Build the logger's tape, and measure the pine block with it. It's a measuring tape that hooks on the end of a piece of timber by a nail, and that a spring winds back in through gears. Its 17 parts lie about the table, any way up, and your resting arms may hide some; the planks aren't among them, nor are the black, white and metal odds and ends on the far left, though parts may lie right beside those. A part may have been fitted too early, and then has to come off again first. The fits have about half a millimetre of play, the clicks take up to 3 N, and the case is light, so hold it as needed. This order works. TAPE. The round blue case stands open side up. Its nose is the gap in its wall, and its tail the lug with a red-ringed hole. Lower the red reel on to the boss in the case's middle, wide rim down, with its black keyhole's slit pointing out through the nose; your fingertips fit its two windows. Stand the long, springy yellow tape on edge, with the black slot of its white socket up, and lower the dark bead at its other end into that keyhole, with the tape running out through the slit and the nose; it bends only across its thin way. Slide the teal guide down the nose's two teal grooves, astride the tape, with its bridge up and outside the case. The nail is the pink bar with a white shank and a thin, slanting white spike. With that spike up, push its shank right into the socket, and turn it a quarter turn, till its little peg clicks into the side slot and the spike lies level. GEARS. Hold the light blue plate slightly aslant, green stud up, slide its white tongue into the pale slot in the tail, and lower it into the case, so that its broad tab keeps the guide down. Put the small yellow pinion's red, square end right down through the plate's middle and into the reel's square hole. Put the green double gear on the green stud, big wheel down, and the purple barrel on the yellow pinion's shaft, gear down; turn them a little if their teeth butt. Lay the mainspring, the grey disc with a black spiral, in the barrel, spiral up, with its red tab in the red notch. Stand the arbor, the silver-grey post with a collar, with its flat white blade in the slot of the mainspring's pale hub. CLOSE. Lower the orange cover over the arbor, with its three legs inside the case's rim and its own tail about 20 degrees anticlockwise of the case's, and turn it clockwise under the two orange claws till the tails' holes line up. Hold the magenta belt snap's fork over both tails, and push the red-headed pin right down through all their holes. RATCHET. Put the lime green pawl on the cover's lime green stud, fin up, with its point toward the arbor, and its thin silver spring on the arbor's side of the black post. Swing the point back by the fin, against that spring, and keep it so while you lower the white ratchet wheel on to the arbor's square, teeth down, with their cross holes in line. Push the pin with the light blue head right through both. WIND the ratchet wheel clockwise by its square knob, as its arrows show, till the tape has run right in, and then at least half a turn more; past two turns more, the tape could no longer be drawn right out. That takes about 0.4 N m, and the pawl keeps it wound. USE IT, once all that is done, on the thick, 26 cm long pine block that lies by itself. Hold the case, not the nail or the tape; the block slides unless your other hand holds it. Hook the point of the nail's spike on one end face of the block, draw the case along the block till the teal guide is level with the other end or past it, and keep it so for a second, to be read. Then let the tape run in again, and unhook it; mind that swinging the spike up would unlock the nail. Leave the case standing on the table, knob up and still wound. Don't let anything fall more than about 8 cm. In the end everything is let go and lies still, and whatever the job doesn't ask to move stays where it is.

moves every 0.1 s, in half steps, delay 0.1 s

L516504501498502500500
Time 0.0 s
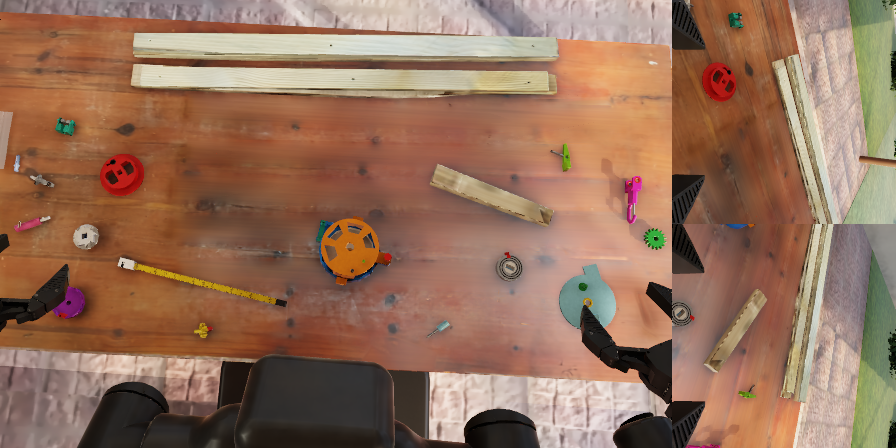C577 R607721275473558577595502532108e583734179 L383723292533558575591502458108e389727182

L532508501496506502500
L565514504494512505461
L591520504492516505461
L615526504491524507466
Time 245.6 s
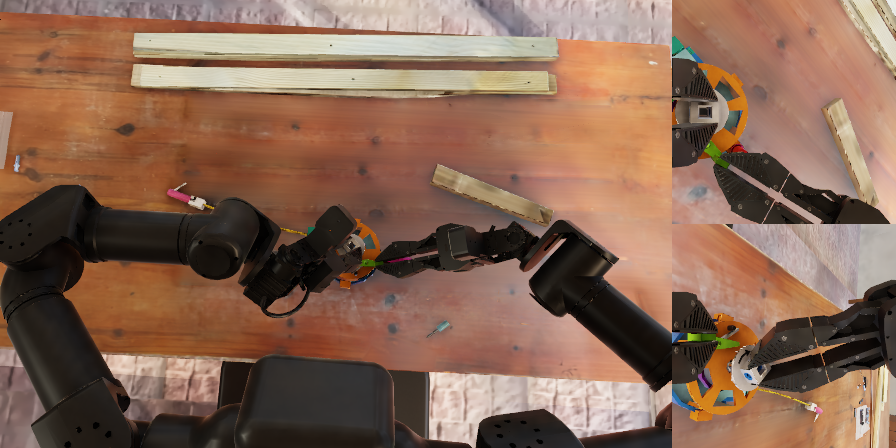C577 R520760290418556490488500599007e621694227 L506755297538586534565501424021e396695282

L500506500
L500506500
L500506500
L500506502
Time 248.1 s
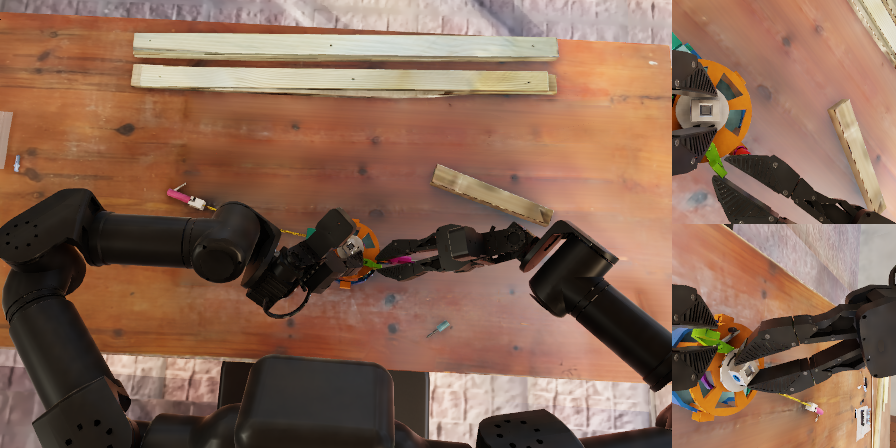C577 R520760290418556490488500599016e621694227 L506760297538586534566501425031e396698281

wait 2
R502482502 L498486498
R508466501 L496470496
R533452489503490486516 L482452506505512494518
R556446473501480470516 L467444513509526489518
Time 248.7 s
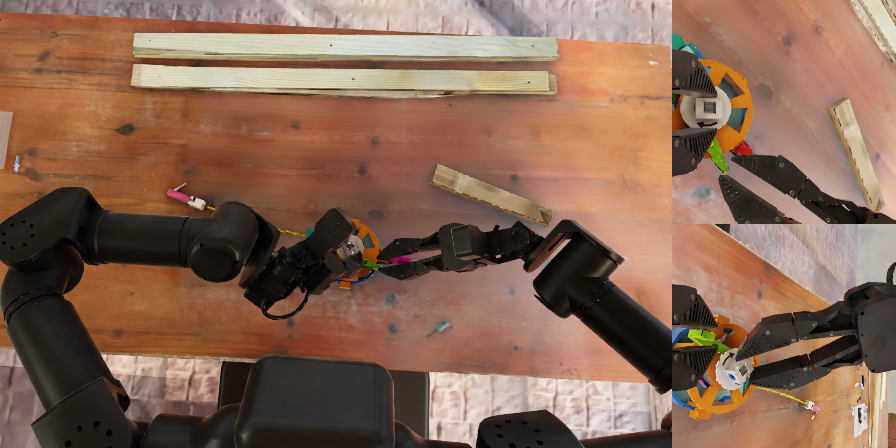C577 R522756289419557489487502599018e622691226 L506756296539586533564500423033e394696280

R575482459506472459512 L454462526513534483514
R546504474506480475505 L466482523511526487506
R551526463502478474500 L462496519507524489500
R540524470502484480500 L473496510507526487500
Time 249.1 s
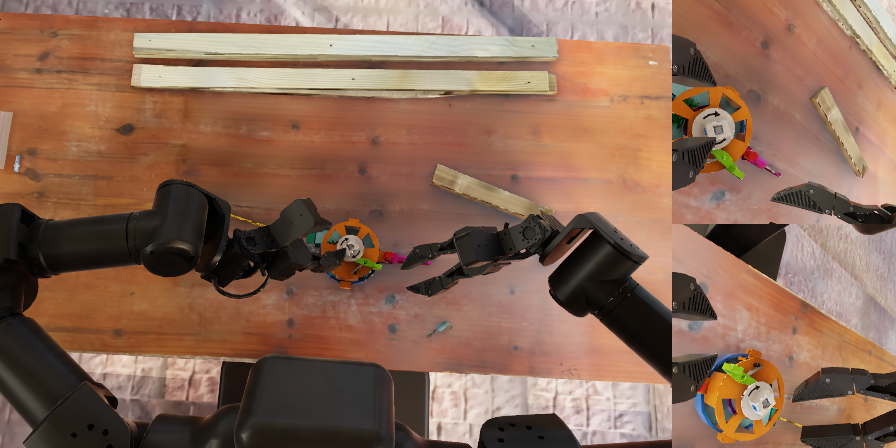C577 R534754282437574478472504596032e624684224 L498750299555579528545500411049e381691271

R549534464505480486500 L460508520505524486500
R540528472503484492500 L470510507503526488500
R555542459501480490500 L455520516503528486500
R540530470503484492500 L469514511503524488500
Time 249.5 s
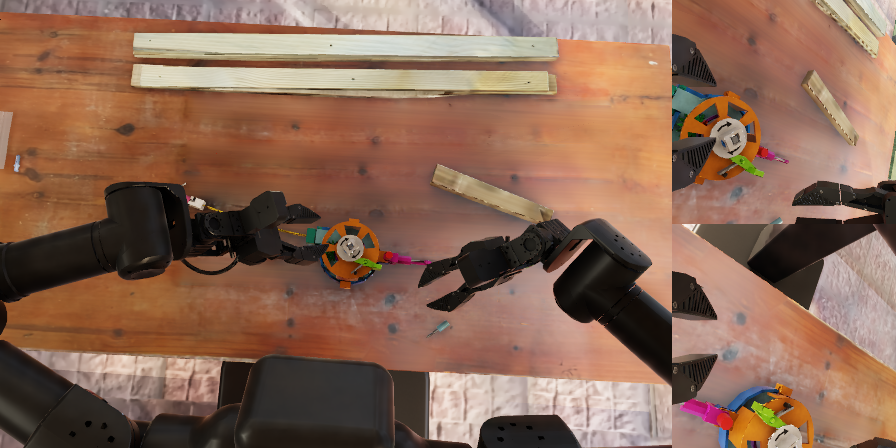C577 R543760275448581473459505591032e624682222 L492751303568571518525501403049e372690261

R545536466504484496500 L449552518501528488500
R559544459508474501500 L447568519502546476500
R555542461504482502500 L438598522497532484500
R536528473502490502500 L457596518497522490500
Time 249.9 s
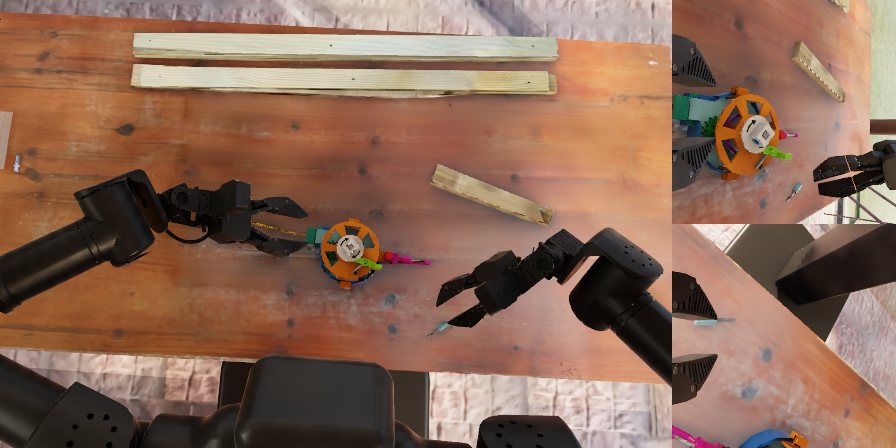C577 R553768268454583469446501584032e625680219 L483760306579561500498502400049e370694256

R517514486502494502500 L479566508497514494500
R508506495 L485548507498504498500
L496520502
L500508500
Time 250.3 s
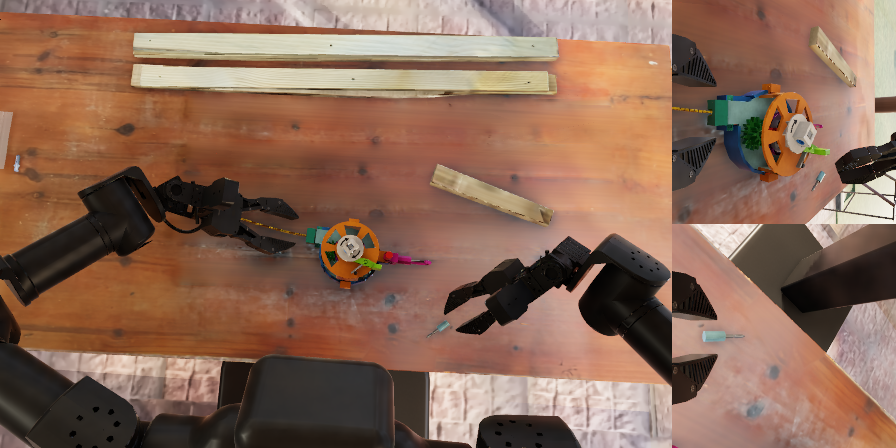C577 R556770265454583468443500582032e625680218 L478772308581557492490501401049e373700259

hold
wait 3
R498510496 L508506499
R494518495 L516512499
R485528489 L526518496500498500500
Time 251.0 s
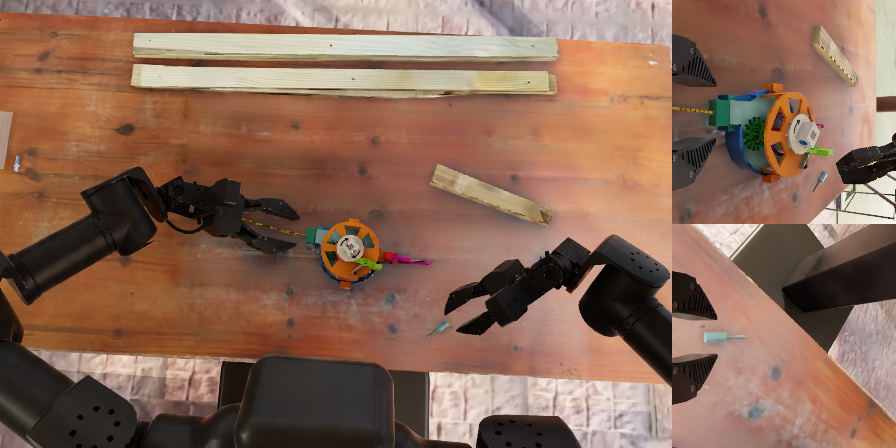C577 R556772265455584469443499582032e625680218 L480773308582557492489501401049e374701260

R481534488 L530524495
R483528487 L526522494
R485518489 L520516496
R490512495 L510510499
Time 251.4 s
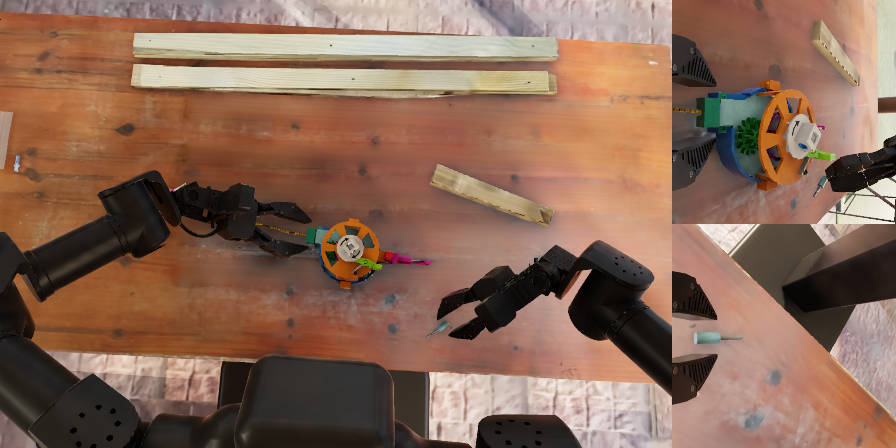C577 R553777263455584469443500582032e624683219 L485777307582557492490501401049e377704262

R492506495 L506508497
R496502498500500500466 L502506500500498500460
R498500498500500500466 L500504500500498500460
R498500500500500500477 L500502500500500500460
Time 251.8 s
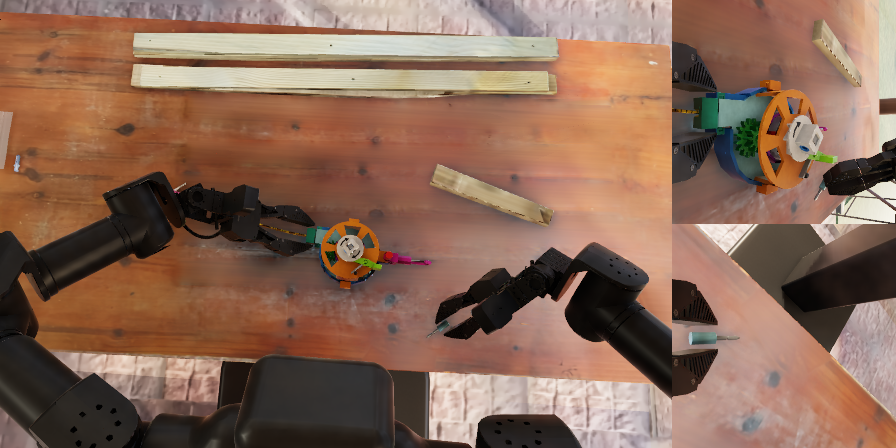C577 R553779262455583469443500582017e624683219 L486778307582557493490501400035e378705262

R498500500500500500490 L500500500500500500471
R498500500500500500490 L500502500500500500471
R498500500500500500490 L500502500500500500471
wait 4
R500484500 L498500500
R500470500 L498498498
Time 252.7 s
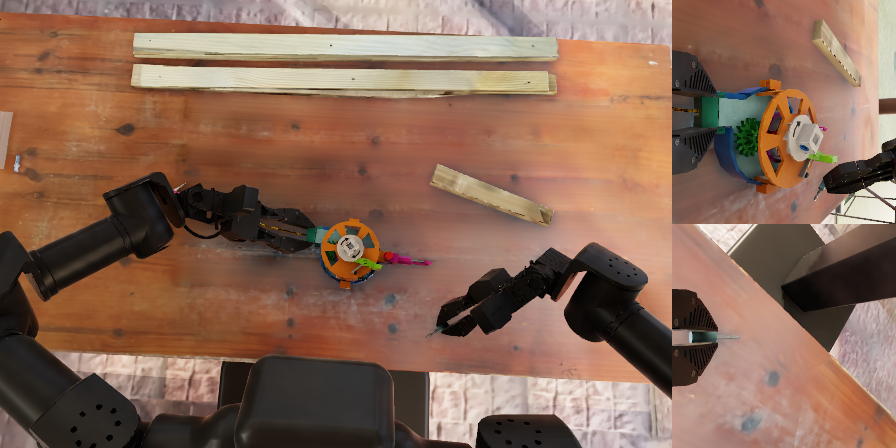C577 R552778262455583468443500582011e624683219 L486778307582557493490501400030e378705262

R494450525498498500490
R486438547
R469436583501496506490
R463440602499494508490
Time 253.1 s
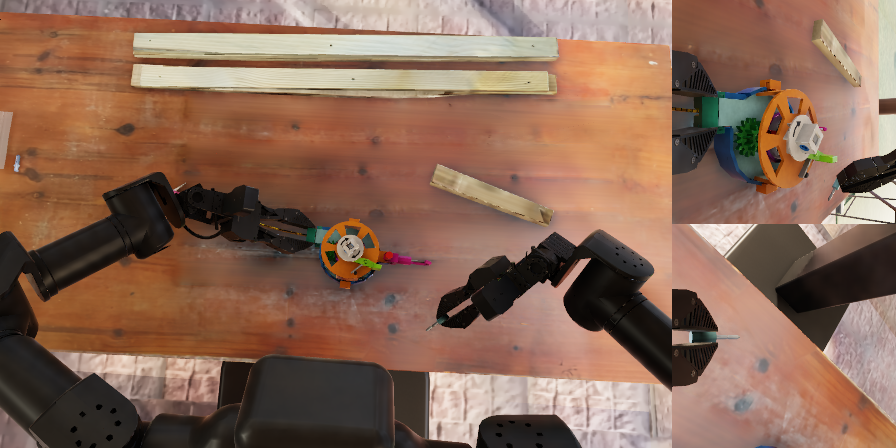C577 R550769267455582465441502581011e623684222 L486778307582557493490501400030e378705262

R450448615499494508490
R442454616499494508490
R433466606499494508490
R430476598499496508490e432556592
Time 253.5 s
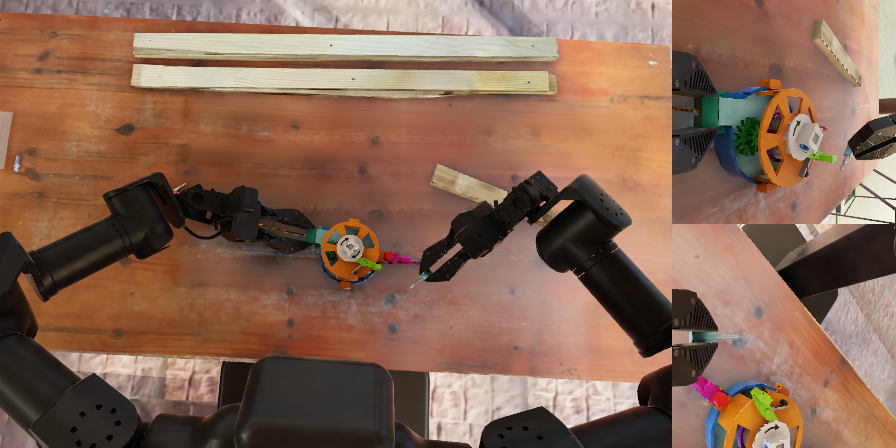C577 R540760288453579460437502578011e615697239 L486778307582557493490501400030e377705262

R428486591499496508490
R425492585499496506490
R432496566498496504490
R440500547498498504490
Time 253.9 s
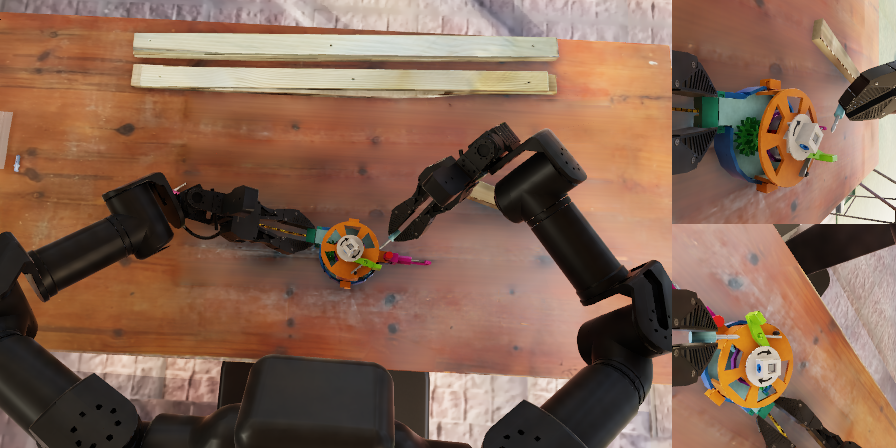C577 R525758306451576458435500576011e602706256 L486778306582557493490501400030e377705262

R459504516e479484530
R473504492e503476512
R495504490
hold
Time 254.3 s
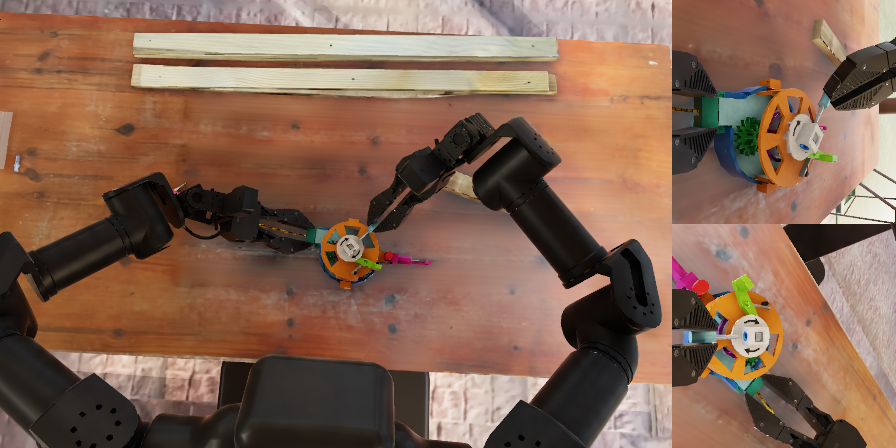C577 R517759308450575457434500575011e596705262 L486778306582557493490501400030e377705262

hold
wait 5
R496498496
R492498495
R491500493
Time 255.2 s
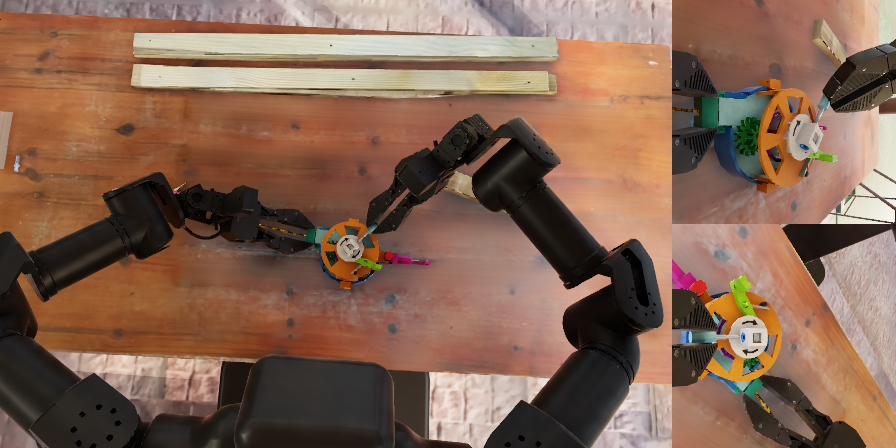C577 R517758308450575457434500575011e597705262 L486778306582557493490501400030e377705262

R493500493
R498502496e505484506
Re505484506
R504500502
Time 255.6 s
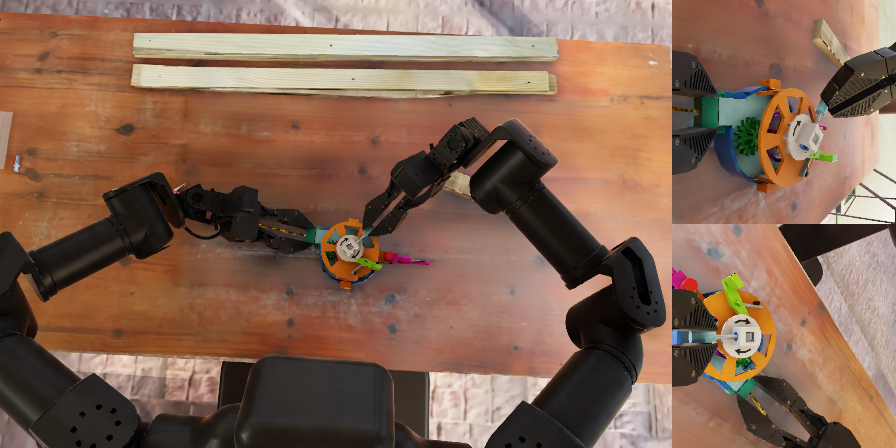C577 R515758306450575457434500575011e597704262 L486778306582557493490501400030e377705262

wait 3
R498502498
hold
R496502496
R495502494
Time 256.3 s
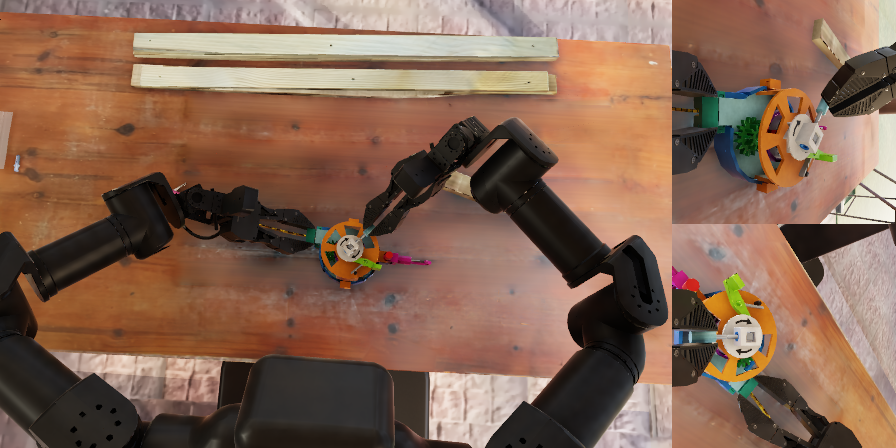C577 R515758307450575457434500575011e598703262 L486778306582557493490501400030e377705262

R495502494e505484506
R496502496e505480506
R500500498
R498500496
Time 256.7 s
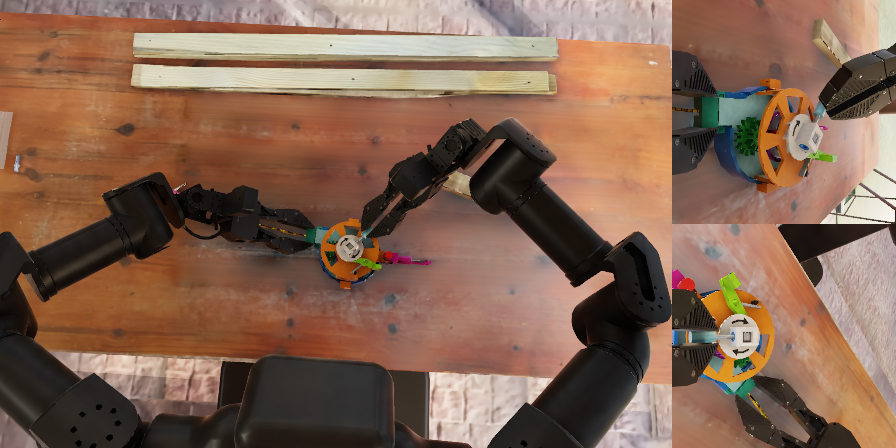C577 R514759306450575457434500575011e598701263 L486778306582557493490501400030e377705262

R495500494
R495500494
R498500496
R498500496e503484506
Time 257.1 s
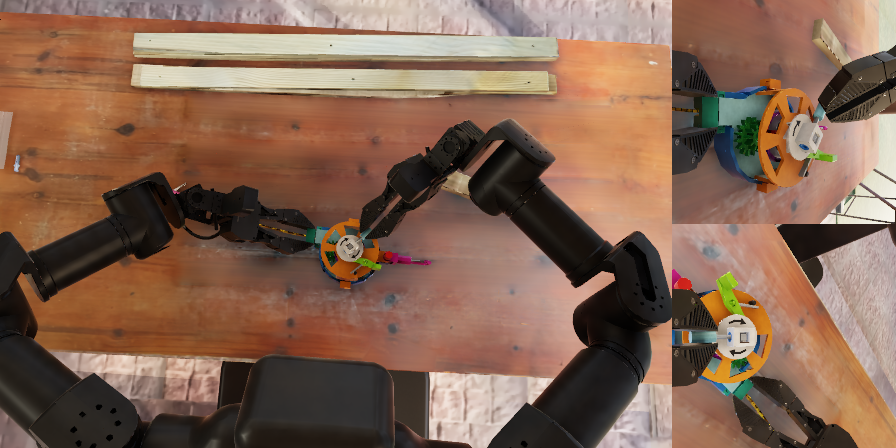C577 R514759305450575457434500575011e598700263 L486778306582557493490501400030e377705262

R496500496e503482506
R498500496
R498500496
R498500496
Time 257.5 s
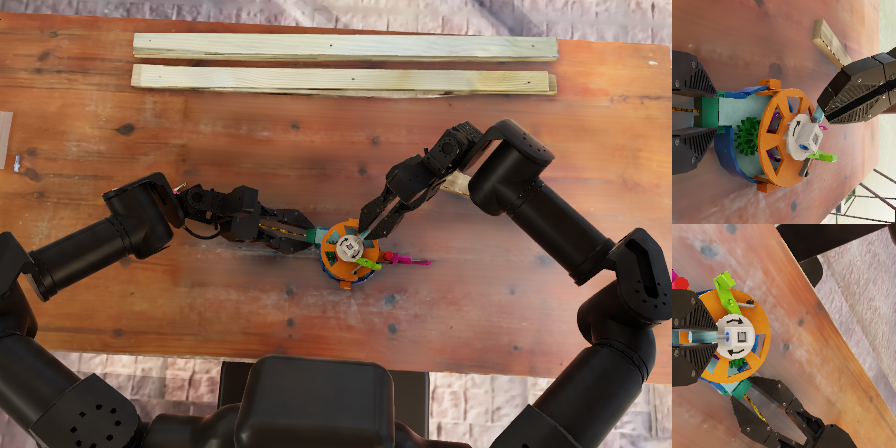C577 R513759305450575457434500575011e599698263 L486778306582557493490501400030e377705262

R496500496
R495500494
R495500494
R495502494
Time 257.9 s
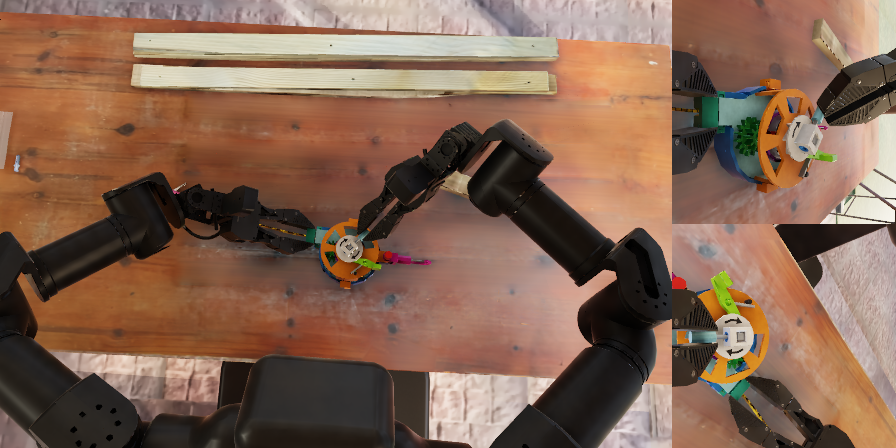C577 R513758304450575457434500575011e599698263 L486778306582557493490501400030e377705262

R494502495e500488504
R494500495e501486506
R498500496
R498500496
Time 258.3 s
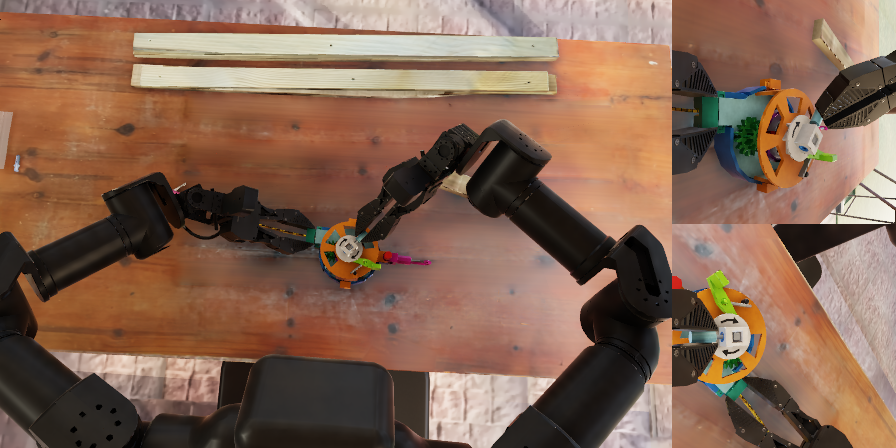C577 R512758304450575457434500575011e599697263 L486778306582557493490501400030e377705262

R497500494
R495500494
R495500494
R495500494
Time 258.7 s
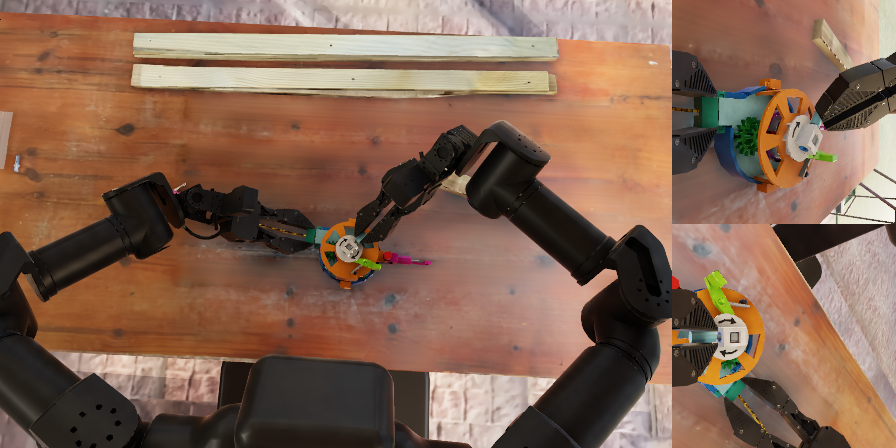C577 R511758303450575457434500575011e599697263 L486778306582557493490501400030e377705262

R496500496
hold
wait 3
R496500496
R493500493
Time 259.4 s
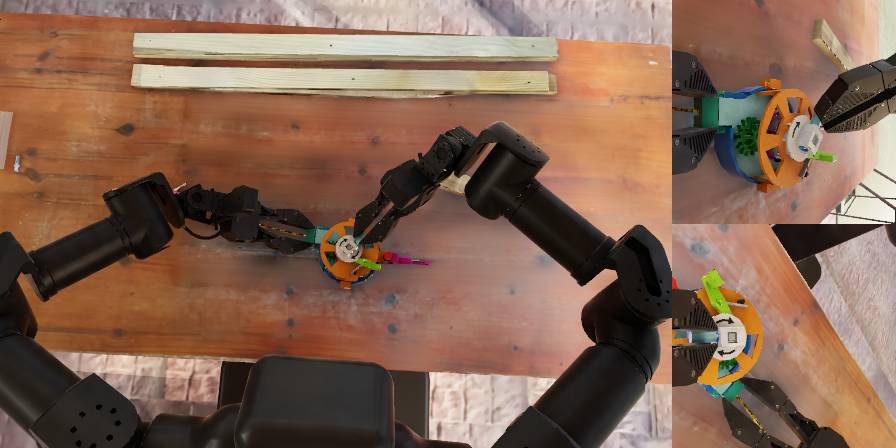C577 R511758303450575457434500575011e599697263 L486778306582557493490501400030e377705262

R495500494
hold
hold
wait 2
R500500498500498500523
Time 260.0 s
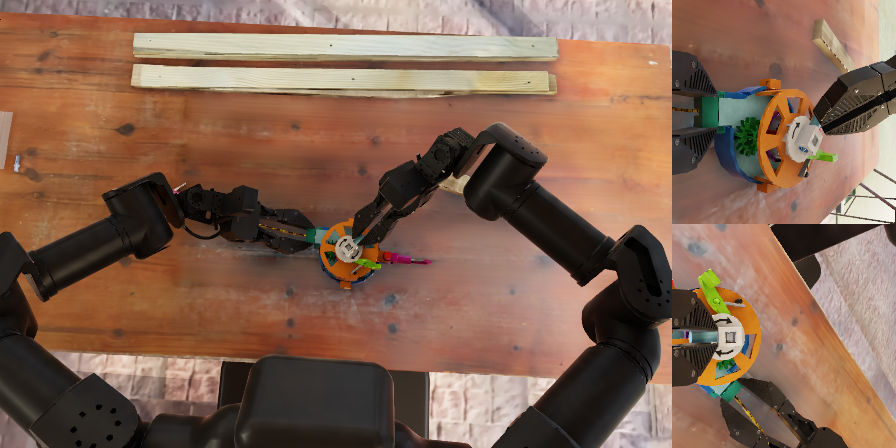C577 R510758302450575457435500576011e599696263 L486778306582557493490501400030e377705262

R500500498500500500523
R500500500500500500519
R502500502500500500508
hold
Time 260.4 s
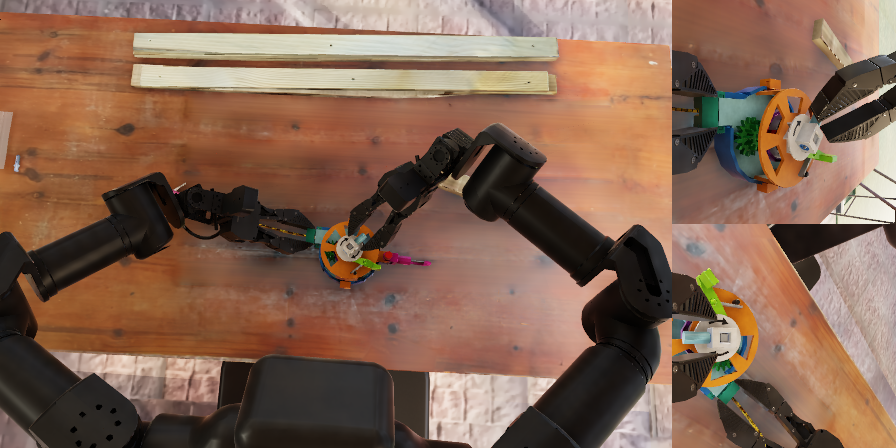C577 R510758302450575457434500575031e599696263 L486778306582557493490501400030e377705262

hold
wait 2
R502484504
R505466506
R507458509519492488500
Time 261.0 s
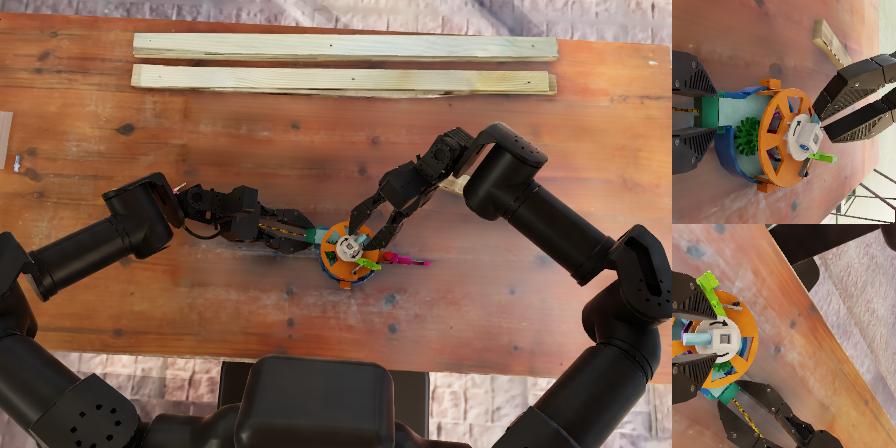C577 R510757302451575456434500575032e600695264 L486778306582557493490501400030e377705262

R507458509536482475500
R500470504551472463500
R498488502560466457500
R495492494562462454500
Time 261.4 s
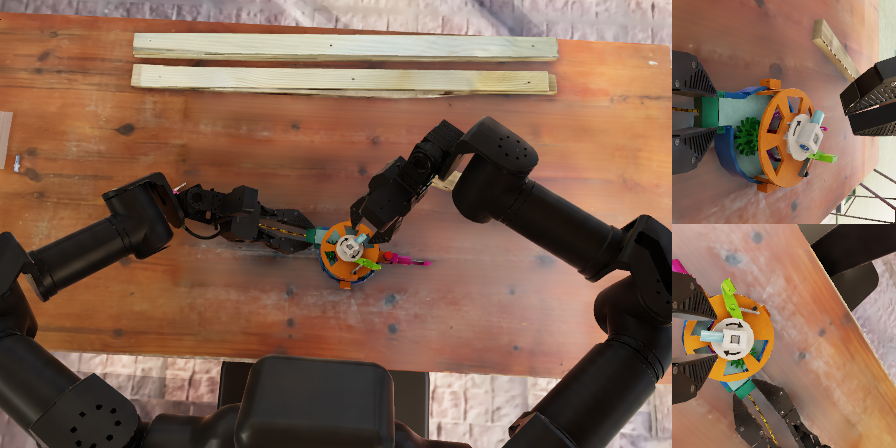C577 R512751304474593476424496565032e600687266 L486778306582557493490501400030e377705262

R495492494562464452500
R493494493560460457500
R491494491559452461500
R493494491551444467500
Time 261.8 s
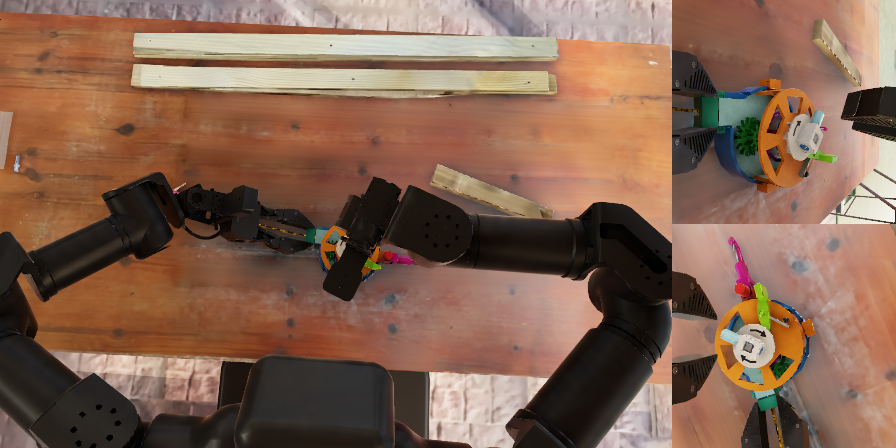C577 R512750305508598519408499539032e594679272 L486778306582557493490501400030e377705262

R493494489546436470500
R495494492538428477500e504446498
R493496489529422483500e527444482
R500490498525422484500
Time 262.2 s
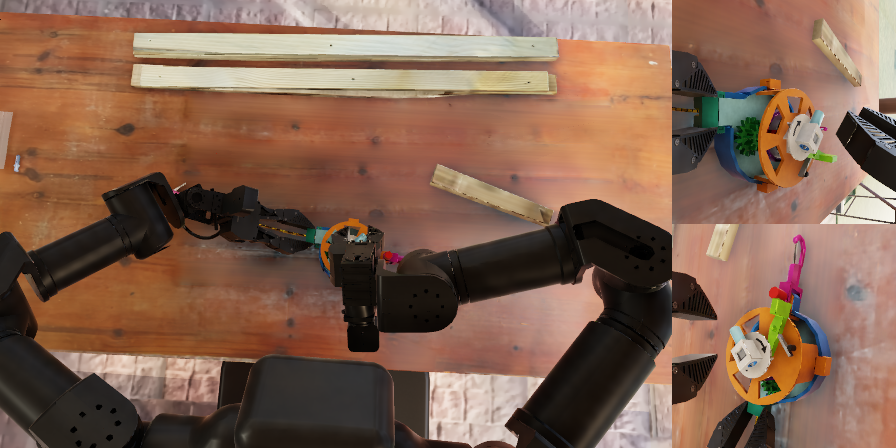C577 R509749303505584554401511491032e592671273 L486778306582557493490501400030e377705262

R502492496519422484500
R500490498517422482500
R500492498516424479500
R496494498516424475500e515478483
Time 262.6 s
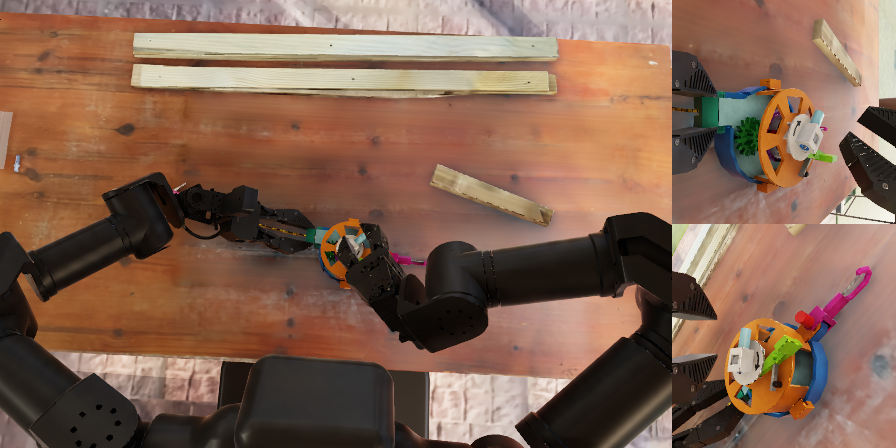C577 R507748300476577559430529434032e599661267 L486778306582557493490501400030e377705262

R498496498516424473500e507486489
R494494501511426469500
R494496499511426463500
R490496501510430457500
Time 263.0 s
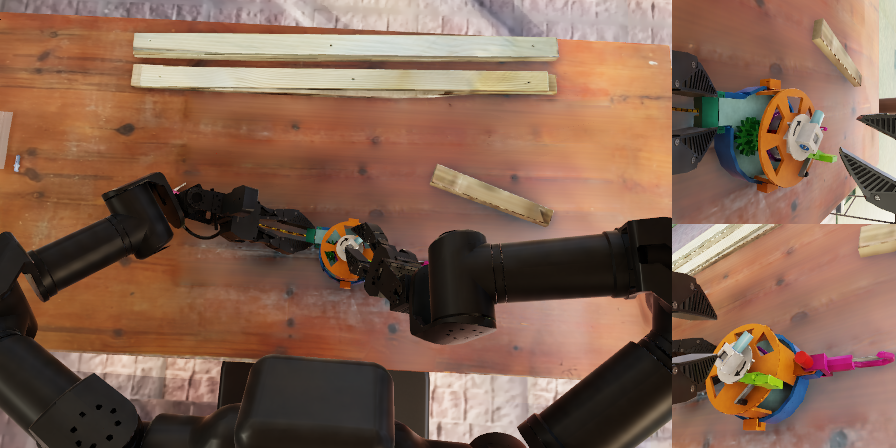C577 R507749299464579549477544413032e598656266 L486778306582557493490501400030e377705262

R494500497508434451500e433456536
R492502499505440443500e397448543
R492504497503446438500
R490502501503454442500
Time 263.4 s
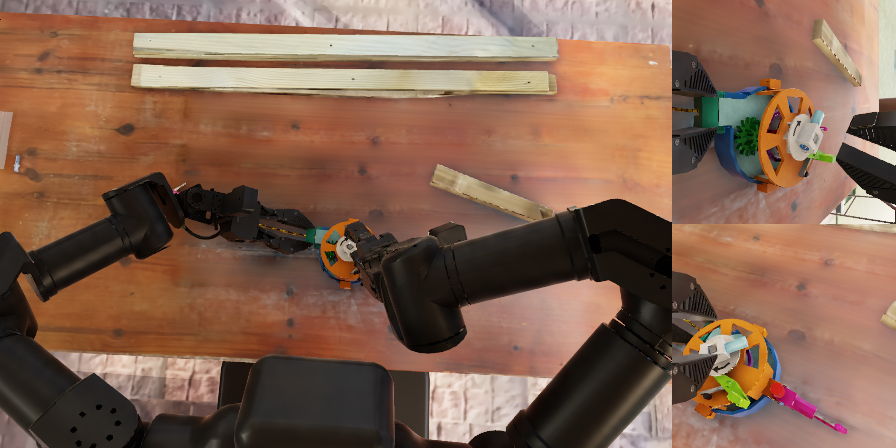C577 R506750297481592535543540419032e578645274 L486778306582557493490501400030e377705262

R498504502503464448500
R502504502503476464500
R500502504502484478500
R502502502501494490500e482500504
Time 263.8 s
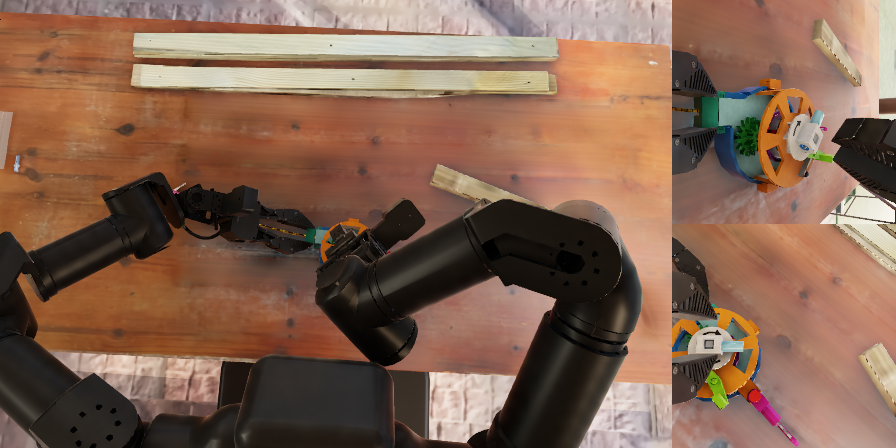C577 R506751297499594534565527429032e559636276 L486778306582557493490501400030e377705262

Re498508504
R498502496
hold
hold
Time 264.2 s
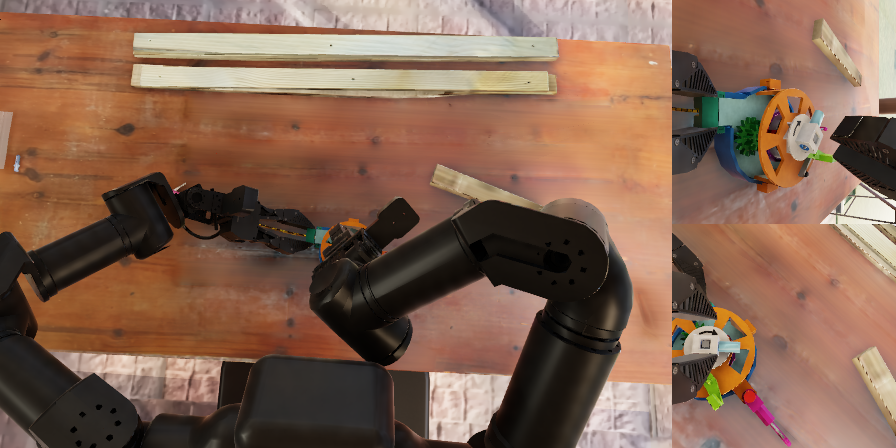C577 R506751298501594535567526430032e557636276 L486778306582557493490501400030e377705262

hold
R500502498490500501500
R500506498482500500500
R505510508470502501500
R502514504458502502500e548514500
R507516511464506503500e541530508
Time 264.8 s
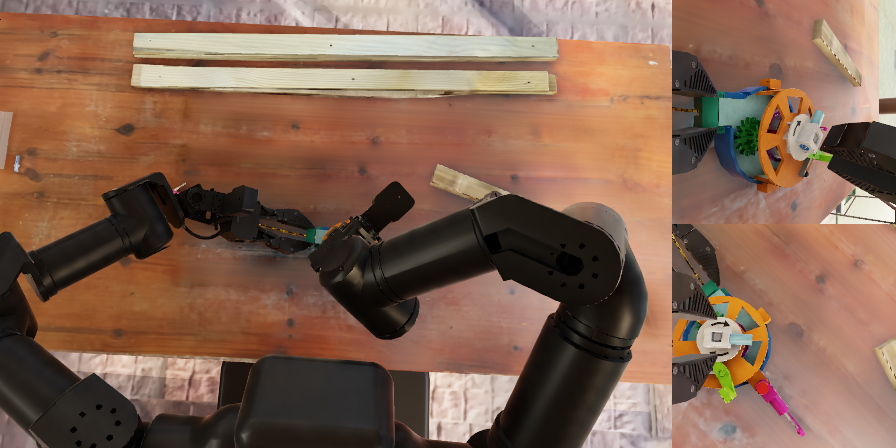C577 R505753296500599516568512428032e561636275 L486778306582557493490501400030e377705262

R505526506470504503500
R504530504484502501500
R503532506
R500522500
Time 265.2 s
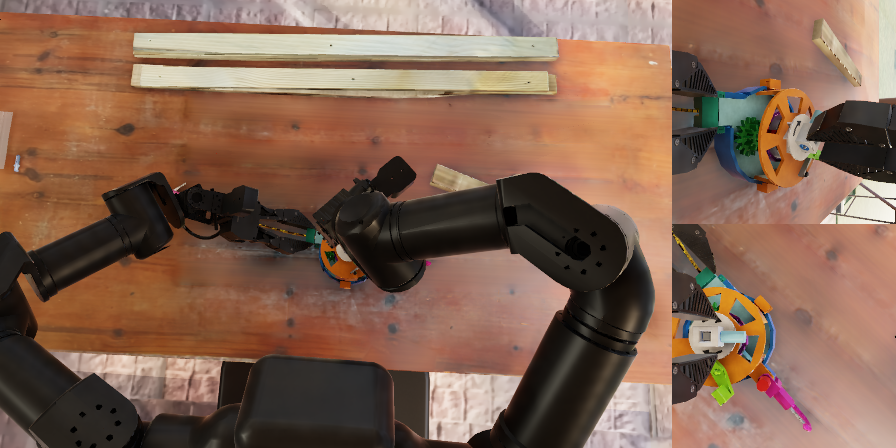C577 R506758297499600500566500425032e565641277 L486778306582557493490501400030e377705262

R500510500
R500504502500500500466e508516505
R500502502500500500466e508514505
R498502498500500500477
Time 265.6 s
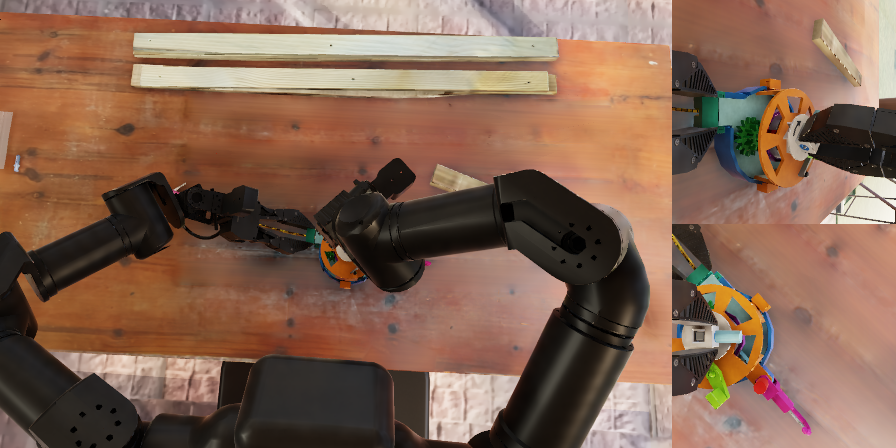C577 R506760297499600500566500425021e566643278 L486778306582557493490501400030e377705262

R500500498500500500480
R500500498500500500480
R500500498500500500480
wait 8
R500500500500510500490
R500500500500520500490
